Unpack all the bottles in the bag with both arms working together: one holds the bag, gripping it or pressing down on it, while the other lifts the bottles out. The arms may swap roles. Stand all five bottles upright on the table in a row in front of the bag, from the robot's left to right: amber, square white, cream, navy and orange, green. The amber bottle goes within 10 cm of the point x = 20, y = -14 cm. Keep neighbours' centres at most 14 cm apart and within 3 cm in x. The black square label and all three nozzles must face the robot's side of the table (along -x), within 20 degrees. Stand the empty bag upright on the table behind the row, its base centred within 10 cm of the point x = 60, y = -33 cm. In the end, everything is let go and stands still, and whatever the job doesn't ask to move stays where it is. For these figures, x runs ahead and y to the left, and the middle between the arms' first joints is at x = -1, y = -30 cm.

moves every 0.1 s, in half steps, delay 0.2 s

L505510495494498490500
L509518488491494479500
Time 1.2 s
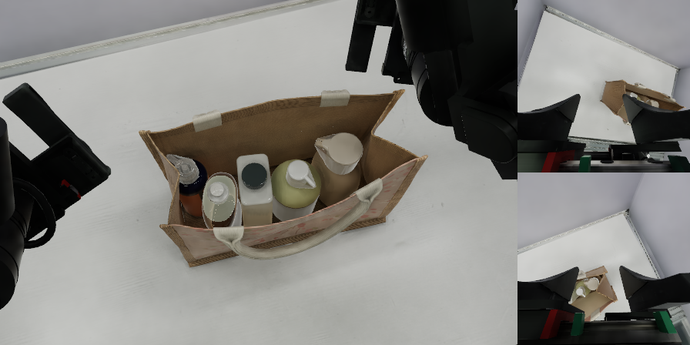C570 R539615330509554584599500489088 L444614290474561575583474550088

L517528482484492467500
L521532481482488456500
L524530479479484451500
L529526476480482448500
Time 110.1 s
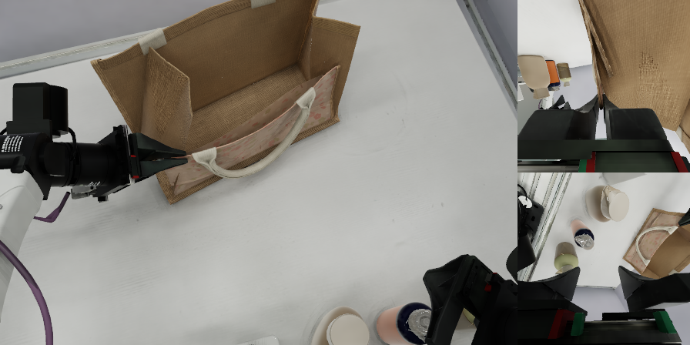C570 R554648259458590508425460553083 L469664315572565524480486597005

L431576561496482526495
L439576545495484528495
L443574537497486528540
L444574535499486529540
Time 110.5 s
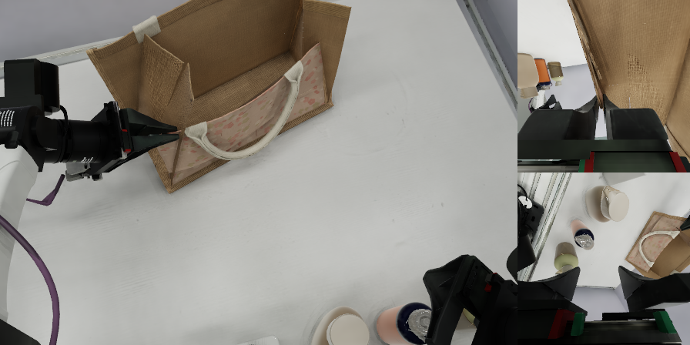C570 R554648259458590508425460553083 L466664321572565526477488596006

L447574530498488526534
L466544522500494516500
L481514518506498510500
L493492513509500504500
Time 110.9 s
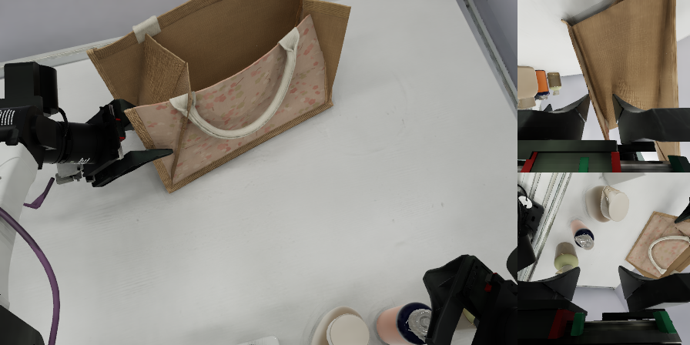C570 R554648259458590508425460553083 L459675324563574526472490596045

L500482510510502500500
L481462495508502500500
L462446480507502498500
L444434461
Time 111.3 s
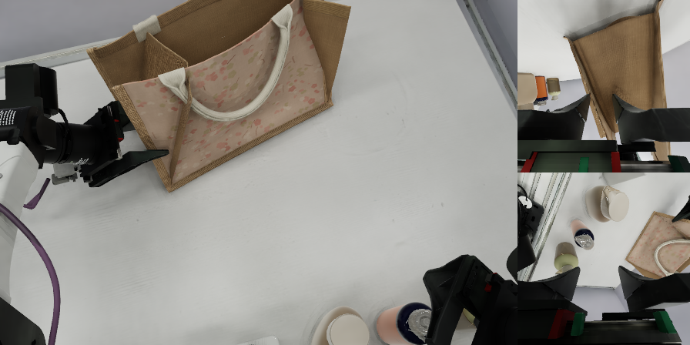C570 R554648259458590508425460553083 L458676325560575527472488595045

L435428440
L440416427
L454414412503506495500
L466424405500508494500
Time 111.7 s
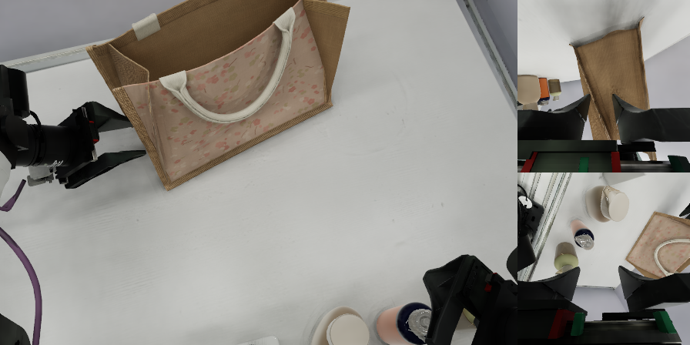C570 R554648259458590508425460553083 L446673323558576530470485594045

L476442405496508491500
L484454418497508489500
L492462426495506488500
L498464434495506486500
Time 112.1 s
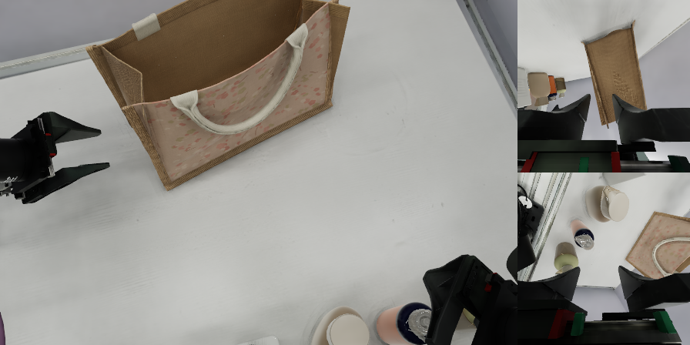C570 R554648259458590508425460553083 L437665314556576532471482594045

L504460441497506487500
L507460448499506487500
L510460453499506487500
L512460453499504487500
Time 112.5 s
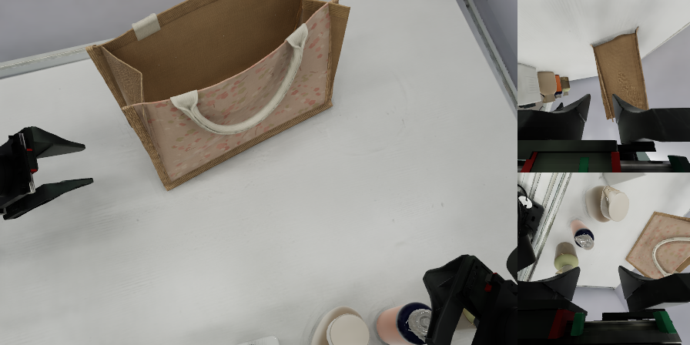C570 R554648259458590508425460553083 L434664309557577530472483595045

L513462456497504487500
L514462454497504487500
L513462458497504487500
L516464463497502487500
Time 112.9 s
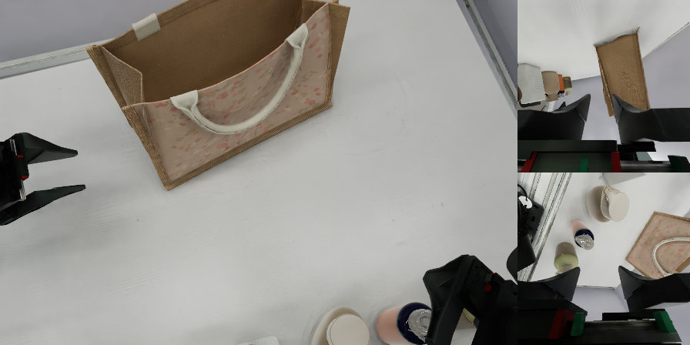C570 R554648259458590508425460553083 L432663306557577530473483595045

L519466466498502485500
L522466470498502485500
L524468471498502485500
L523468473499502487500
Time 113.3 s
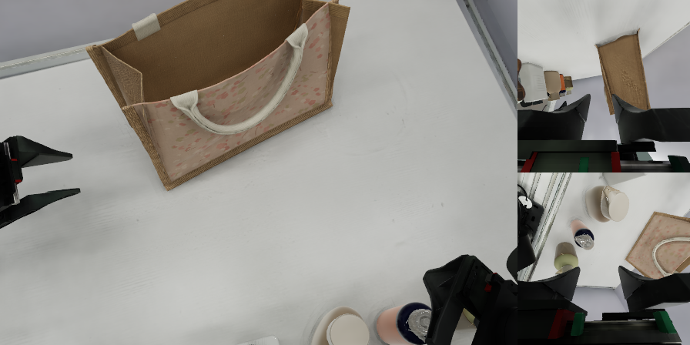C570 R554648259458590508425460553083 L431663305557577530473483595045

L523468473499502487500
L520470476499502489500
L514476485500502492500
L508492492
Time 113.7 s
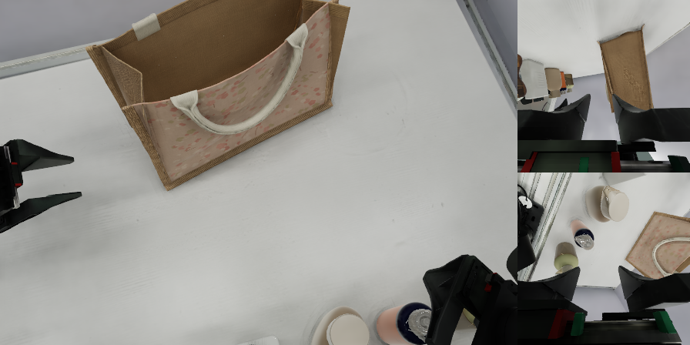C570 R554648259458590508425460553083 L433660302560575529473485595045

L503504497
L500510500
L498508501
L497508503
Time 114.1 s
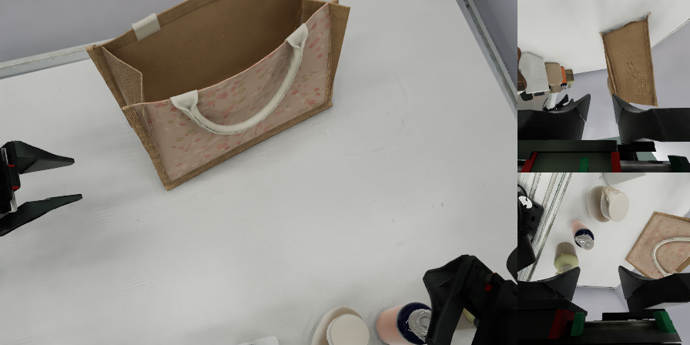C570 R554648259458590508425460553083 L434658301562573529473485595045

L497506503
L497506503
L497506503
L497506503
L497506503
L497506503
L497506503
L497506503
L497506503
L497506503
L498504501
L498502501
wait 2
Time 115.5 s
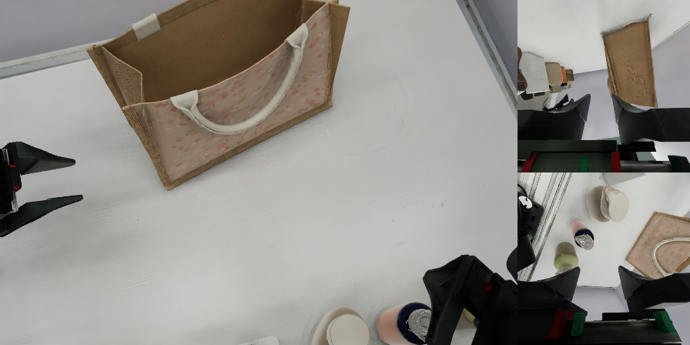C570 R554648259458590508425460553083 L434659301562573528473486595045

hold
hold
hold
hold
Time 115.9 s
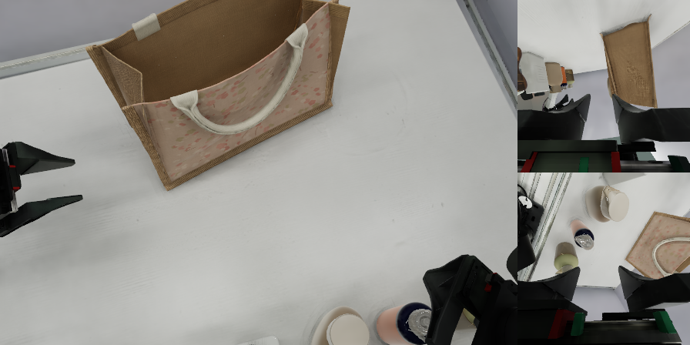C570 R554648259458590508425460553083 L434659301562573528473486595045

hold
hold
hold
hold
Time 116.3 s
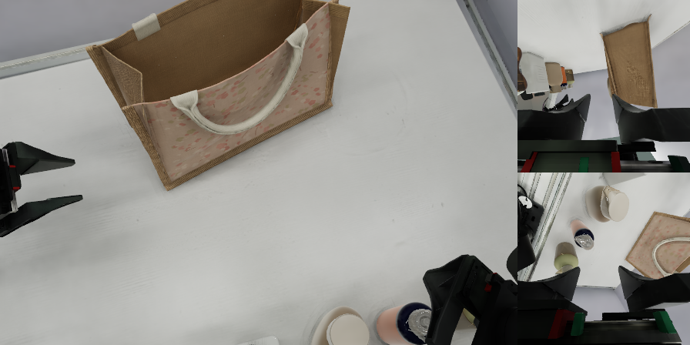C570 R554648259458590508425460553083 L434659301562573528473486595045

hold
hold
hold
hold
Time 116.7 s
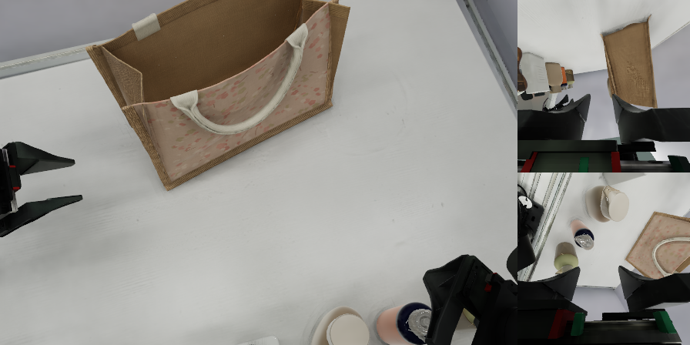C570 R554648259458590508425460553083 L434659301562573528473486595045

done
